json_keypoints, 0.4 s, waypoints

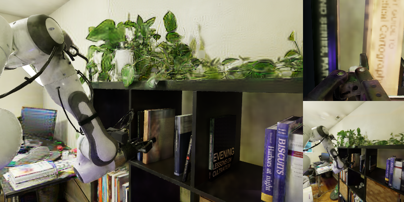R 679 187 109, 97 -10 23, -11 -99 -1, 34. Camera 23 -448 346, 72 69 -7, 70 -72 1
{"arm": {"points": [562.7, 199.3, 81.3, 681.8, 213.7, 108.8, 676.1, 159.8, 108.4]}}

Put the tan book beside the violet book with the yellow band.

{"arm": {"points": [566.8, 191.6, 81.4, 686.3, 207.7, 106.3, 681.2, 153.5, 106.3]}}
